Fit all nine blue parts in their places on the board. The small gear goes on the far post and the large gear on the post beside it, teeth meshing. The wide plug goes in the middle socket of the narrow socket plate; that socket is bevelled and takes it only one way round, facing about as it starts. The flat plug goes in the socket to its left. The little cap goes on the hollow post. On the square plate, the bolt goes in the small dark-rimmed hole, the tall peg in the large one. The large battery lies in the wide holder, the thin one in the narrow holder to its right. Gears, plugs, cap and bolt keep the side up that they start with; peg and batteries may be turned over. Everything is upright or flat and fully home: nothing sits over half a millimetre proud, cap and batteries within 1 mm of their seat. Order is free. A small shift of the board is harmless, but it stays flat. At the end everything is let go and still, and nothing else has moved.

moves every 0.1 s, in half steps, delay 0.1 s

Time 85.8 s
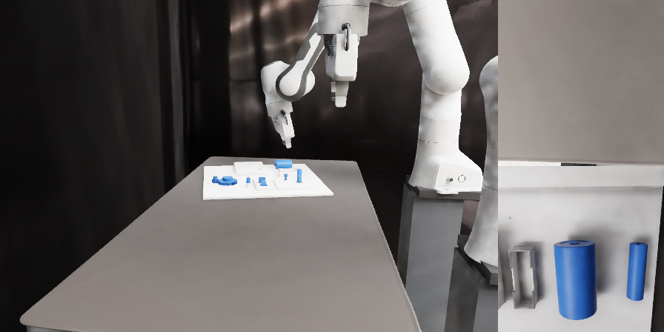C513 R530572620521598502490500599041e594441577 L539519446499600502511498599079e653433431

R493518498500498500507
R489534496500496500507
R488550497501496502505
R489546499
R492536499498498501500
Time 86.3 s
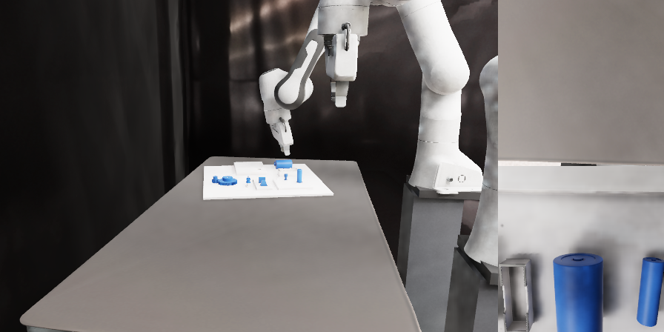C513 R528579619521598503488500599047e590444578 L539519446499600502511498599079e653433431

R493522498
R496520501
R497518502
R497518500500498500500
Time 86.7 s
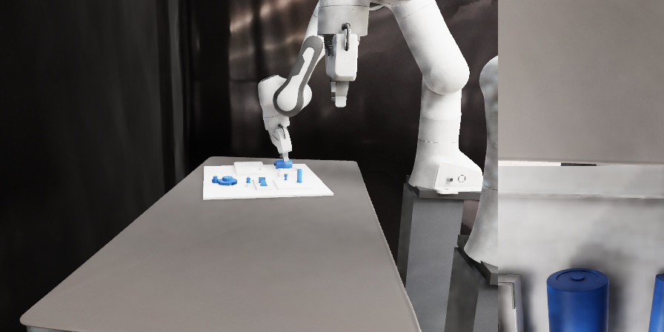C513 R528584619521598502487501599047e587447580 L539519446499600502511498599079e653433431

R497516500
R498514501
R498516501
R500510500
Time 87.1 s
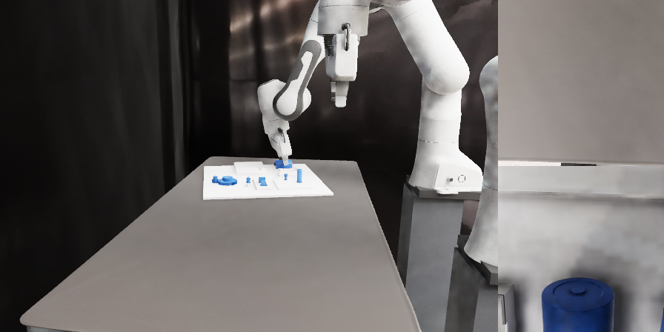C513 R527587619521598502486501599047e585449580 L539519446499600502511498599079e653433431

R498506501
R498504501
hold
hold
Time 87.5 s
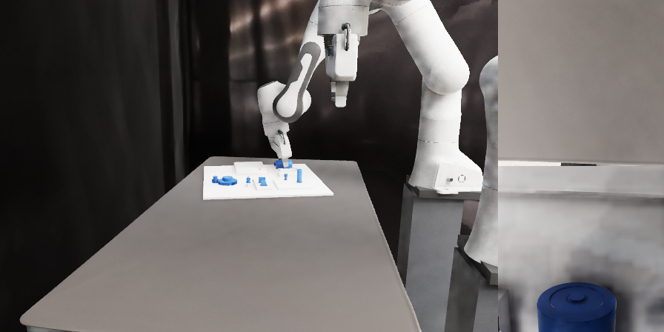C513 R527589619521598502486501599047e584450581 L539519446499600502511498599079e653433431

hold
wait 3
R502500499501500502495
R502500499501500502495
R502500499500500500493
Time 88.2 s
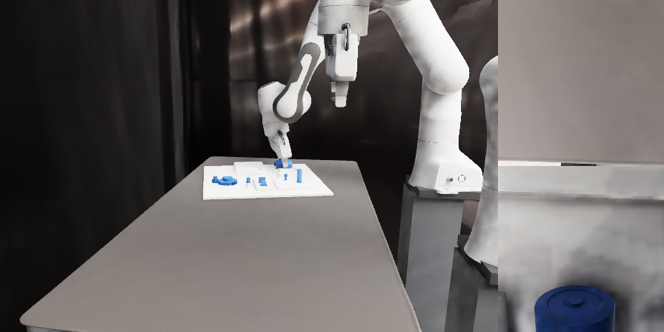C513 R527589619521598503486500599042e584450581 L539519446499600502511498599079e653433431

R500498500500500500493
R500498500500500500493
R500500500500500500493
R500500500500500500495
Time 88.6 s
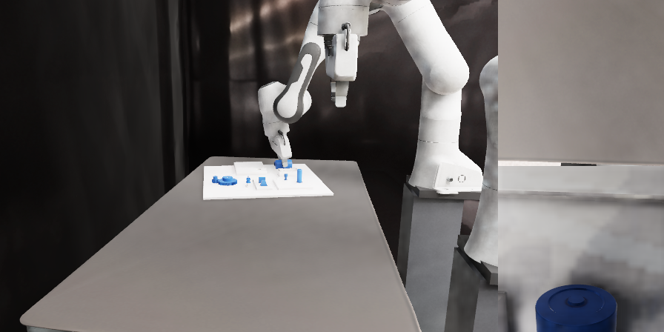C513 R527589619521598503486500599033e584450581 L539519446499600502511498599079e653433431

R500500500500500500495
R500500500500500500506
R500490500
R500482500
R502470496
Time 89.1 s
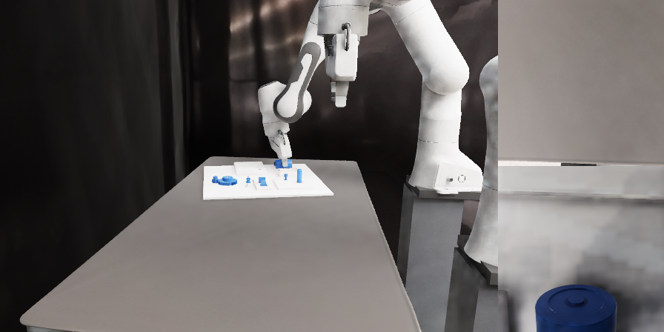C513 R527588619521598503486500599032e584450580 L539519446499600502511498599079e653433431

R502466493
R503468472
R505470455500502500500
R506484437
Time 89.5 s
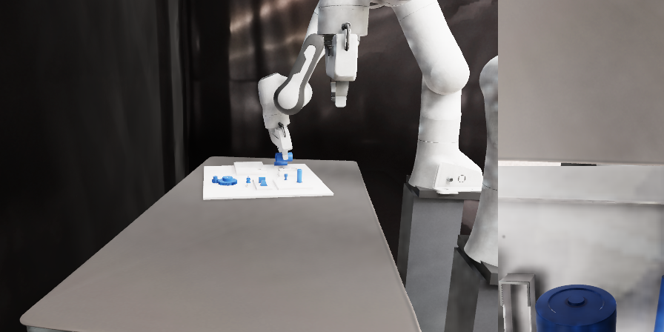C513 R527581615521598502486500599032e588445578 L539519446499600502511498599079e653433431

R507494441500504500500
R506502449
R504500461
R503500469
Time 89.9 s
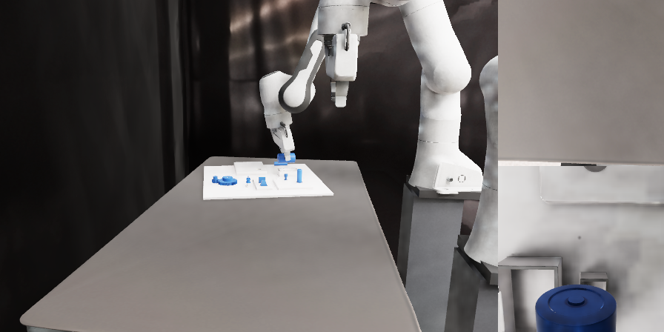C513 R528580604521598502488500599032e591442574 L539519446499600502511498599079e653433431

R503502475500502500500
R501506479
R499504483
R498504488
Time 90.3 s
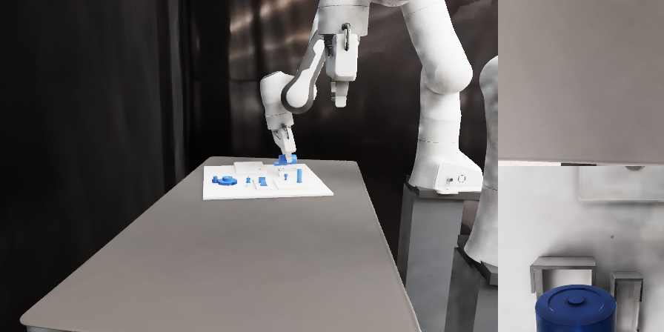C513 R529580599521598502489500599032e591442572 L539519446499600502511498599079e653433431

R501508492
R501512492
R499510493
R498510497
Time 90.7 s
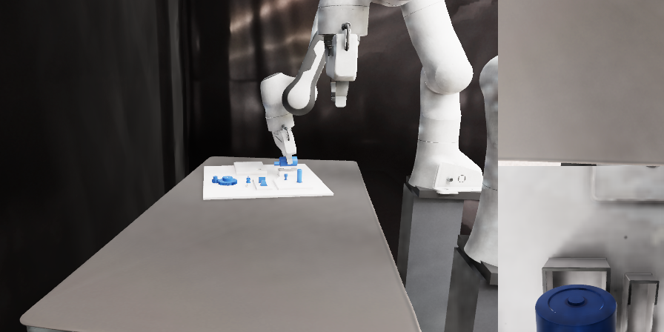C513 R529581597521598502489500599032e591442572 L539519446499600502511498599079e653433431

R498508501
R498508501
R497506502
R496502501
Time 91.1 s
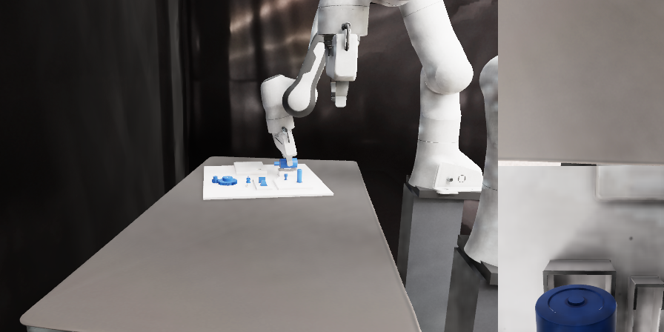C513 R529583597521598502489500599032e590443572 L539519446499600502511498599079e653433431

hold
hold
hold
hold
hold
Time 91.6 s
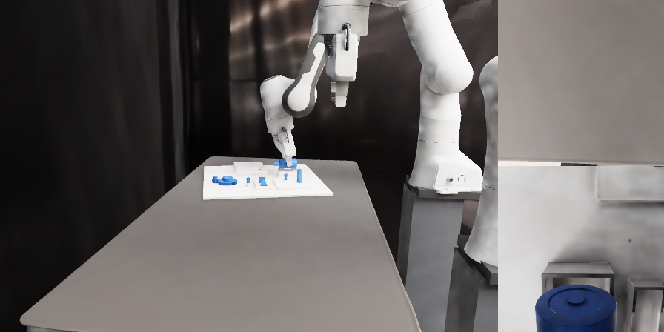C513 R529583597521598502489500599032e589443572 L539519446499600502511498599079e653433431

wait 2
R500502500
R500504500
R500506500
R500506500
R500506500
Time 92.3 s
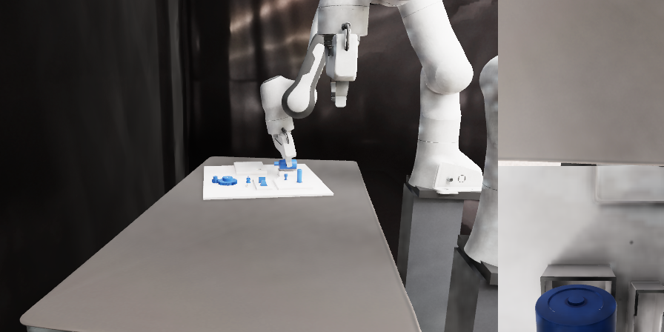C513 R529584597521598502489500599032e589443572 L539519446499600502511498599079e653433431

R500504500
R500504500
R500506500
R500508500
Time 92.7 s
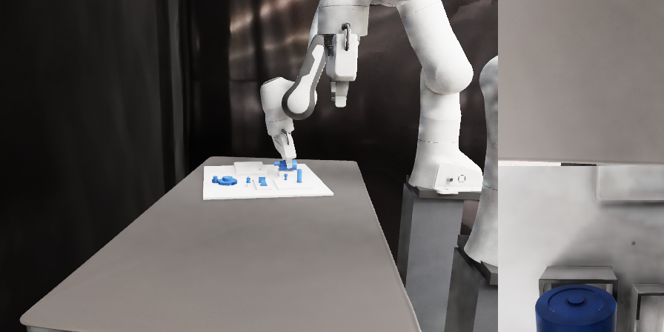C513 R529585597521598502489500599032e588444572 L539519446499600502511498599079e653433431

R498508501
R498508501
R500508500
R500508500
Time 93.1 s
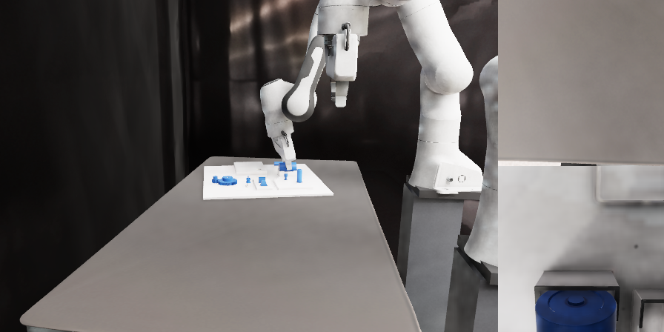C513 R529586597521598502489500599032e587445572 L539519446499600502511498599079e653433431

R500508500
R500506500
R500504500
hold
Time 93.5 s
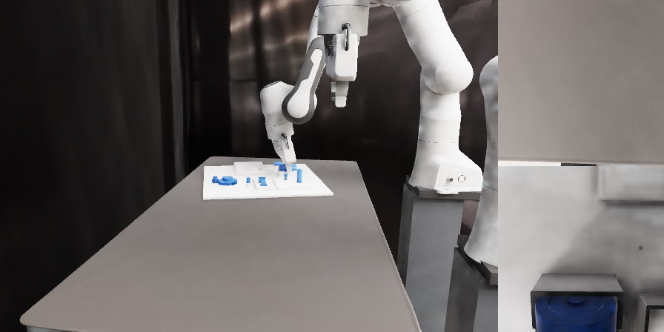C513 R529588597521598502489500599032e586446573 L539519446499600502511498599079e653433431

hold
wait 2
R500500500500502500514
R500498500500502500510
R500498500500500500506
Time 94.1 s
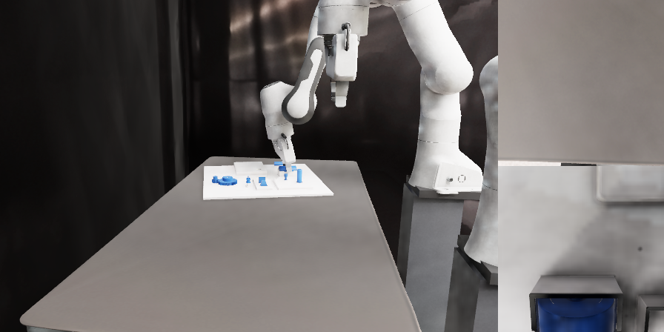C513 R529588597521598502490500599040e586446573 L539519446499600502511498599079e653433431

hold
hold
hold
hold
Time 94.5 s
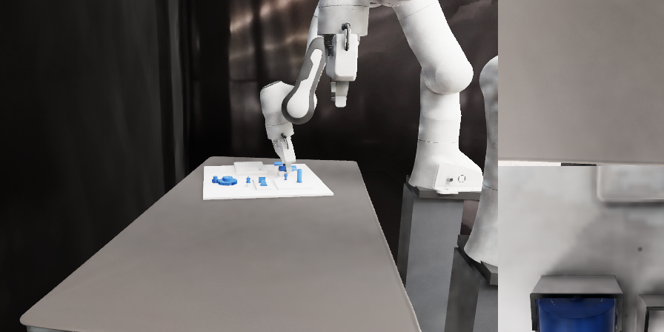C513 R529588597521598502489500599039e586446572 L539519446499600502511498599079e653433431

R502490499
R502478499
R501464504
R502460509
R502468534500500500495
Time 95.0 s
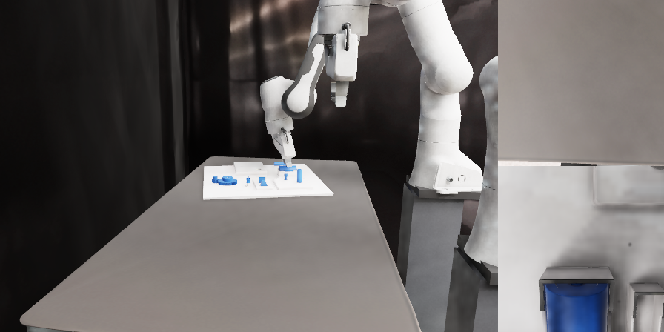C513 R529583597521598502490500599039e589443572 L539519446499600502511498599079e653433431

R501478558500500500495
R499490575500500500493
R496494572
R495498568
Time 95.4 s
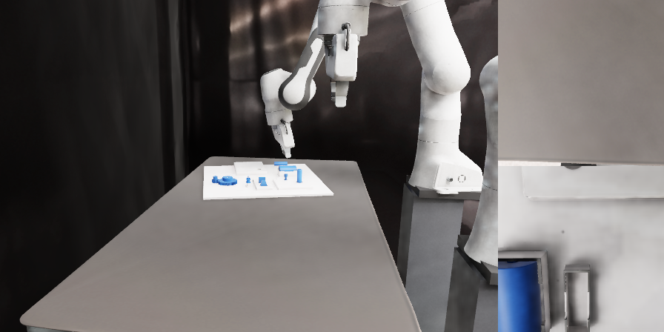C513 R529578609521598502490501599031e592442575 L539519446499600502511498599079e653433431

R497500544
R498500542
R497500541
R496498549
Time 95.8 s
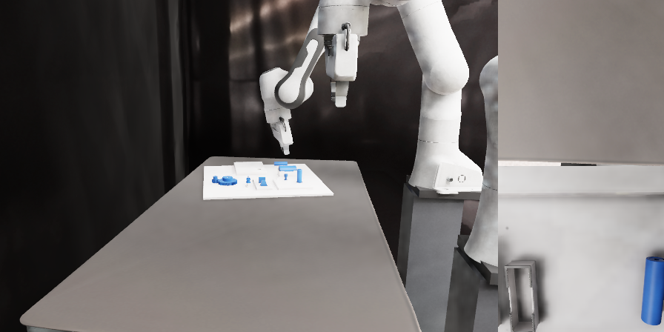C513 R528577619521598502490500599031e591443579 L539519446499600502511498599079e653433431

R498498540
R496500521
R498502517
R498502520
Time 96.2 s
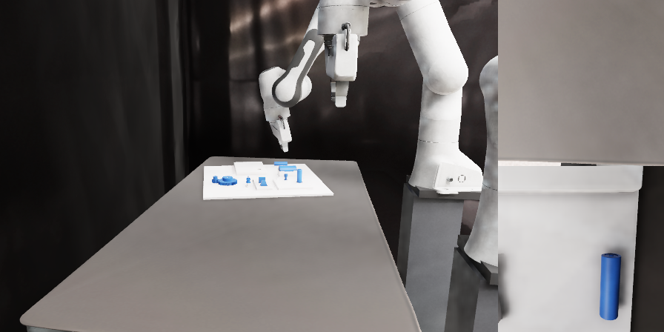C513 R528577626521598502490500599031e590445581 L539519446499600502511498599079e653433431

R499502521
R497500515
R499500511
R499502511
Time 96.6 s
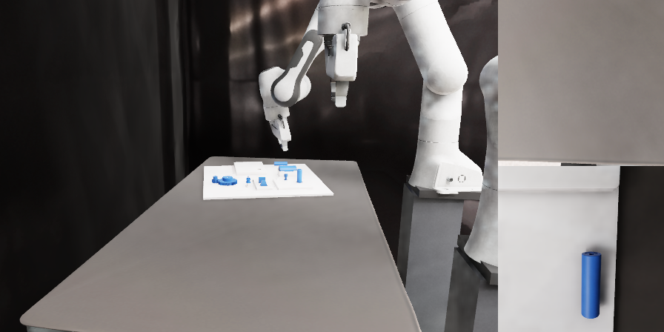C513 R528576630521598502490500599031e590445582 L539519446499600502511498599079e653433431

R500502513
R497502512
R498502507
hold
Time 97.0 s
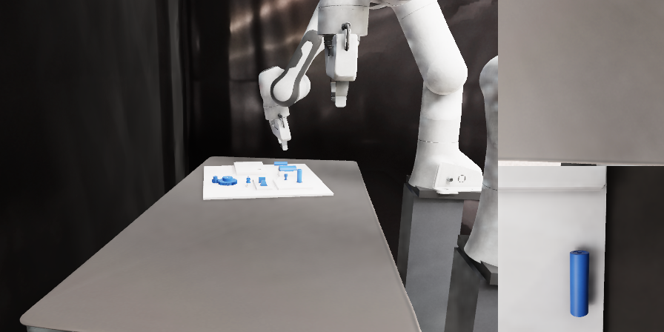C513 R528576632521598502490500599031e590446583 L539519446499600502511498599079e653433431

hold
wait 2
R493518501
R486534498
R488544497
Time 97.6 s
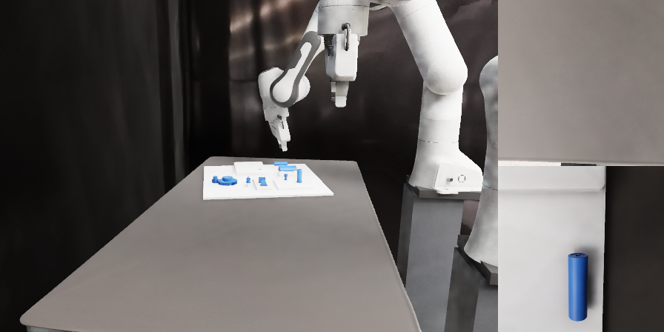C513 R527578632521598502490501599031e589447584 L539519446499600502511498599079e653433431

R490538497
R494526499
R494522499500502500500
R494518499
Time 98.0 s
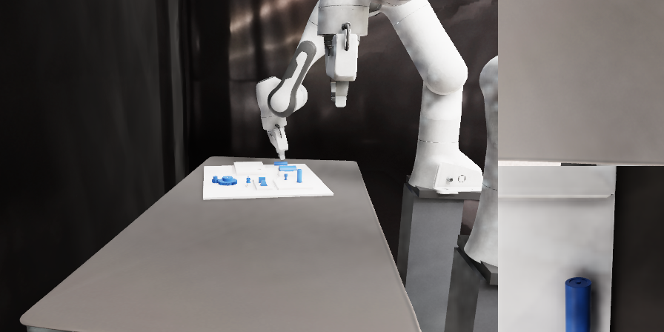C513 R526586632521598502490500599031e584452585 L539519446499600502511498599079e653433431

R496514501
R497512500
R499514498
R499510498
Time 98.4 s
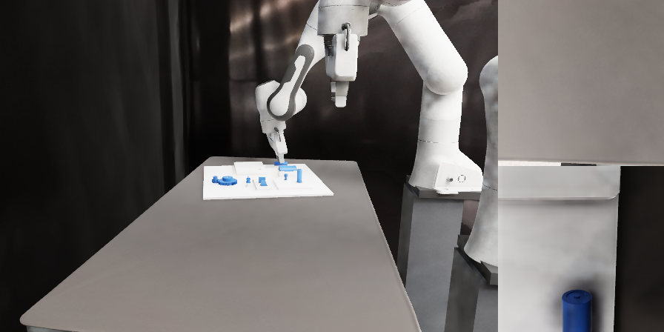C513 R525589632521598502490500599031e582454586 L539519446499600502511498599079e653433431

R497510500
R498510501
R500510500
R500504500
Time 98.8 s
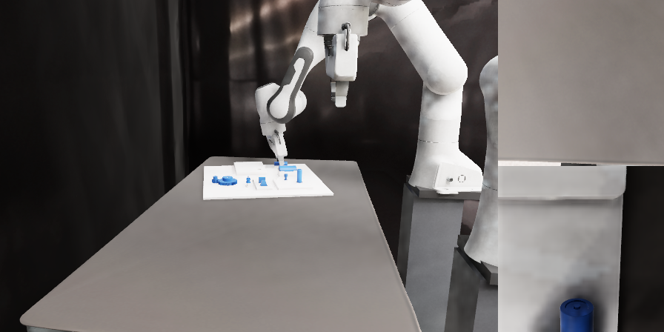C513 R525591632521598502490500600031e581455586 L539519446499600502511498599079e653433431

hold
hold
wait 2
R500500497500502500495
R500500497500502500495
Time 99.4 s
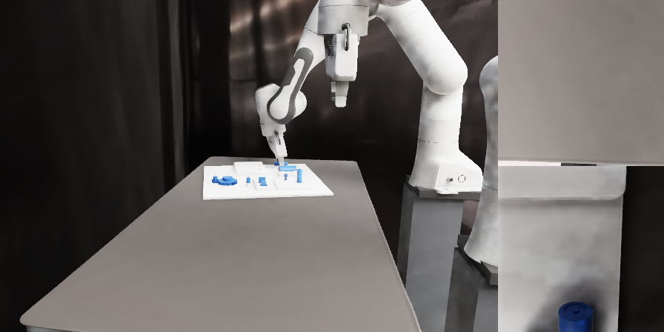C513 R525591632521598502490500600030e581455586 L539519446499600502511498599079e653433431

R502500499500500500493
R500500500500500500493
R500500500500500500495
R500502500500500500494
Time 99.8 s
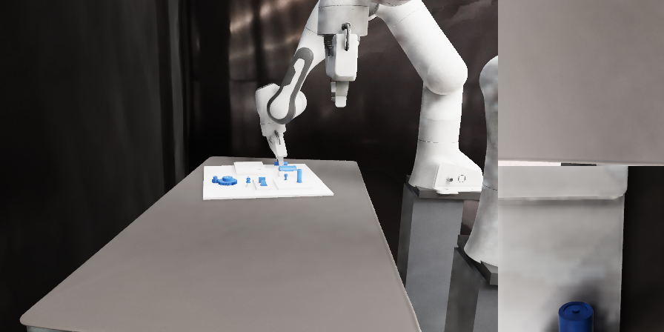C513 R525591632521598501491500600015e581455586 L539519446499600502511498599079e653433431

R500502500500500500495
R500500500500500500494
R500500500500500500495
R500492500500500500495
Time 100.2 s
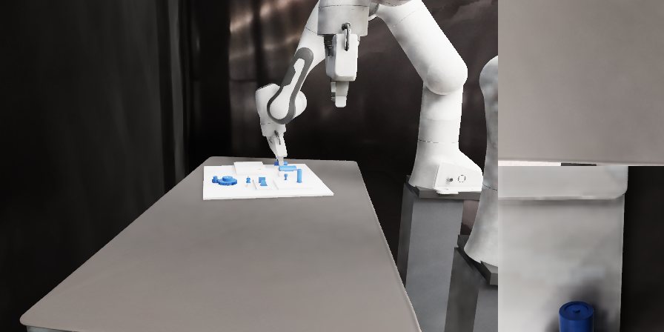C513 R525591632521598501491500600013e581455586 L539519446499600502511498599079e653433431

R500482500500500500506
R501472494
R503466488497500500500
R507474464489500499500
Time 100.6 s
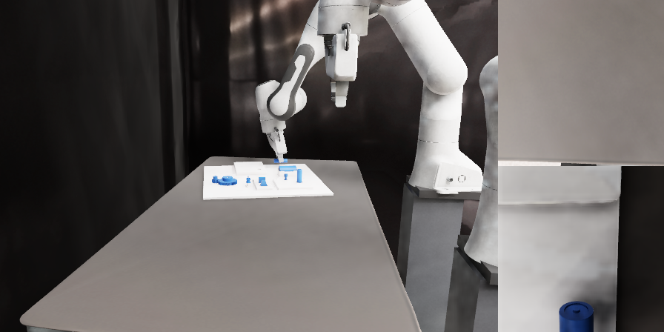C513 R525587631521598501491501600013e583453586 L539519446499600502511498599079e653433431

R509480447483500498500
R512490434482498499500
R511494437483498498500
R510498446484500500500
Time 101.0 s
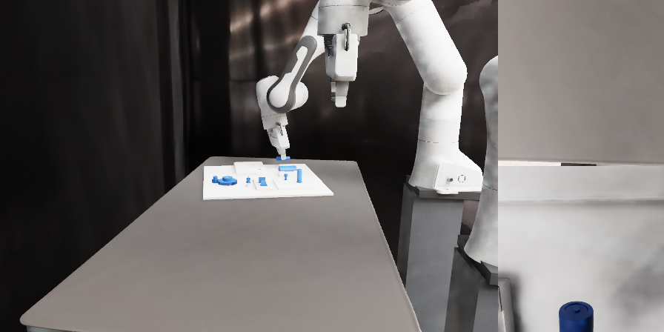C513 R527584620522597490490512599013e587449584 L539519446499600502511498599079e653433431

R505498465489500499500
R506500472492500499500
R506502472492500499500
R503502475493500501500
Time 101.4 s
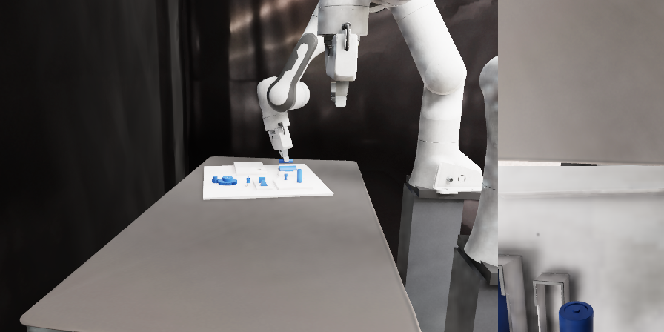C513 R528584612523596483490520597013e588448584 L539519446499600502511498599079e653433431

R505500483494500499500
R504500489
R501504489497500500500
R500508490
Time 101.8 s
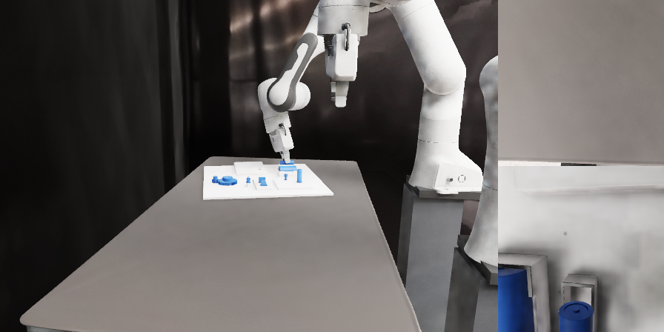C513 R529585608524595480490523597013e588448583 L539519446499600502511498599079e653433431

R501508494497500500500
R500510500
R498510501
R497506500
